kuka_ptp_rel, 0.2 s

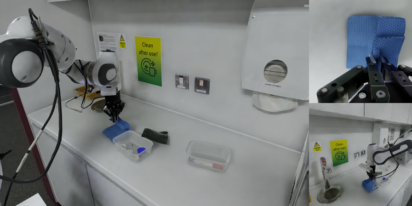R joints -16 12 38 -113 -7 123 115, 551 200 82, -2 1 -100, 100 -1 -2, 9. Camera 58 -565 587, 64 64 -43, 69 -72 -3

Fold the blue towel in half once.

PTP_REL {A1 0.13, A2 0.39, A3 -0.25, A4 -0.49, A5 -0.10, A6 1.17, A7 0.03}
GRIP(0.0)
